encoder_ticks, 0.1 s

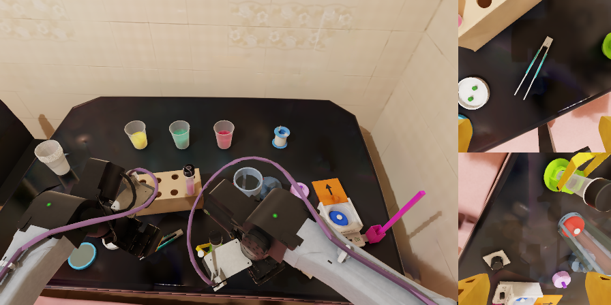R joints 54 78 78 -79 10 -72, 171 -62 199, 25 5 -97, 79 57 23, 68. L joints -10 59 59 -68 6 13, 210 196 176, 34 -16 -93, -41 -91 1, 93. Camera -61 -31 788, 64 4 -77, 7 -100 0
2664,2932,2932,1145,2160,1233,68,1936,2720,2714,1271,2114,2199,93

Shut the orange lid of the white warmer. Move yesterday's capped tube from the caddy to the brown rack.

2611,2907,2888,1140,2144,1286,68,1798,2750,2754,1263,2055,2092,93
